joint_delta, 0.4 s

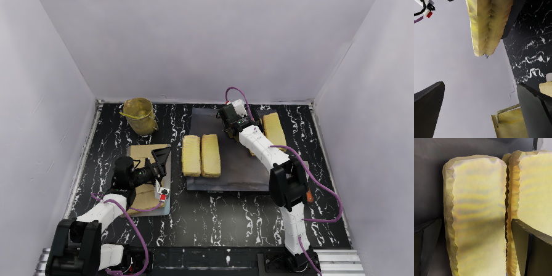R joints 27 127 110 -45 47 1, 494 -190 135, 62 -51 -59, -1 -76 65, 85. L joints -5 78 27 27 50 116, 351 164 159, 52 -82 -24, -4 26 -97, 87. Camera -82 31 985, 53 -2 -85, 0 -100 3

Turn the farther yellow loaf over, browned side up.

R452424405561437460502 L500500500500500500501
